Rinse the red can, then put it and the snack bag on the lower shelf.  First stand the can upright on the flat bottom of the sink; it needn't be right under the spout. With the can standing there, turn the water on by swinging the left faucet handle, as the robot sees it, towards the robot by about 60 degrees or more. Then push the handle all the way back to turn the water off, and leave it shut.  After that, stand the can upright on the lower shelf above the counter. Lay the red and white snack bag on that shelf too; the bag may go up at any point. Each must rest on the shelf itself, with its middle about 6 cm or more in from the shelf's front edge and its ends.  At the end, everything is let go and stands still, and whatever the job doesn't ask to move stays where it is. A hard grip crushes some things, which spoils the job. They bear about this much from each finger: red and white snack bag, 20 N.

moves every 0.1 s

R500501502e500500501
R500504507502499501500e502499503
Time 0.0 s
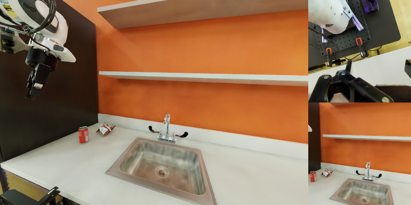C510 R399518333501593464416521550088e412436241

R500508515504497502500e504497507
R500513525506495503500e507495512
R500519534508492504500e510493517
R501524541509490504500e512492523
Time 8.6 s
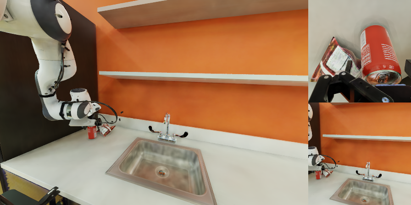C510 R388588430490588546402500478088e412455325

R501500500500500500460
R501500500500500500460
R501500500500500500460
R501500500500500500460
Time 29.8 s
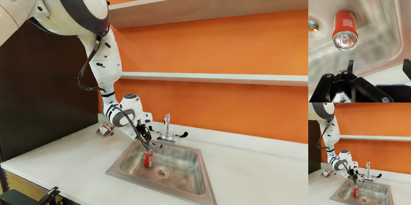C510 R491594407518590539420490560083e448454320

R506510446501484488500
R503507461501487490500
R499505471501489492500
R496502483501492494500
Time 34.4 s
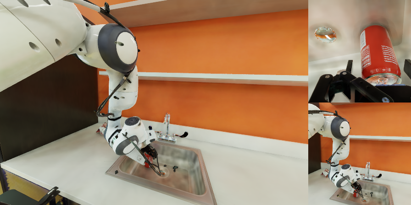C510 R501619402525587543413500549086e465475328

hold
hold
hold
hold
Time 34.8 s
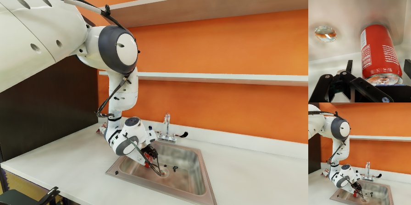C510 R501619403525586544413500550086e465476328

hold
hold
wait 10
R499499499499500501460
R499499499499500501460
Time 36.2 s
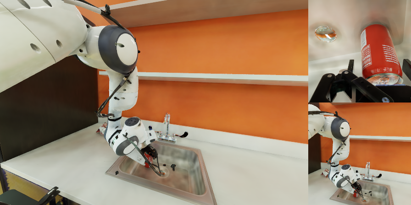C510 R501619403525586544413500550077e465476328

R499499499499500501460
R498500499499500501460
R498500499499500501460
R499501499499500501460
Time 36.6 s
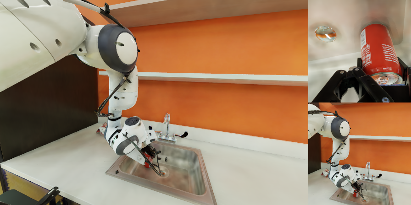C510 R501618402525587543413500550058e465475328

R499501499500500500460
R500501500500500500460
R500501500
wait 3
R500483500
R500466500
R500445500
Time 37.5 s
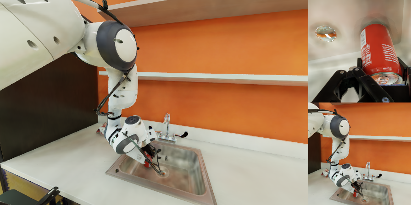C510 R501616402524587543413499550058e464472327

R501427501
R500416499
R499412497
R496410495
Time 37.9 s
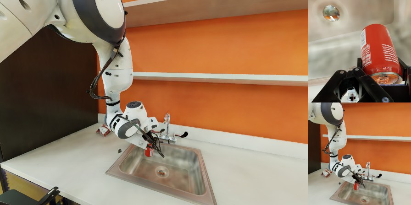C510 R502596403524587543413499549058e457457318

R493409495
R490408495
R488407496
R487406496
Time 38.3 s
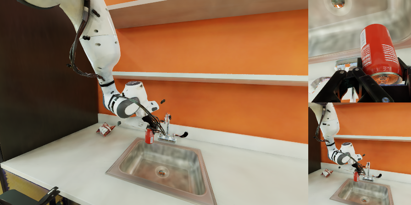C510 R501575402524587542413501549058e444444308

R486406497502500500490
R486407498
R487408498503499500490
R489408498503498500490
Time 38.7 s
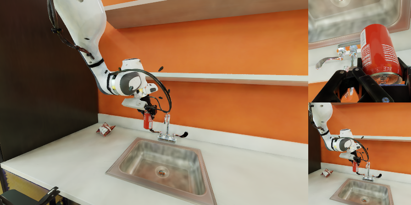C510 R498547400524588542413501549058e435434288

R490407500503498500490
R491405502503498499490
R493403505503498499490
R493402507503498498490
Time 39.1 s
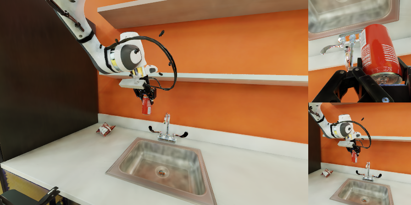C510 R495523397523588542413499549058e433431270

R493403509503498498490
R493403510503498497490
R493403510503498497490e490500483
R493403510503498497490e491500490
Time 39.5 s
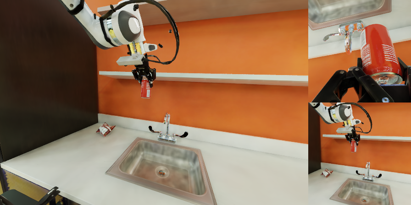C510 R493499396522587543412499548058e431432260

R494404511503498498490
R493404512503498498490
R493405513503498499490
R493408522502497499490
